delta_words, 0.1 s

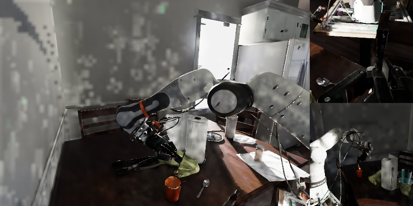R 112 395 586, 80 39 -47, -52 3 -86, 11. Camera 604, 0 23 97, 100 -1 0

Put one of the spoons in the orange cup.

R left 16 down 32 near 3 tipnear 2 cw 2 close 11
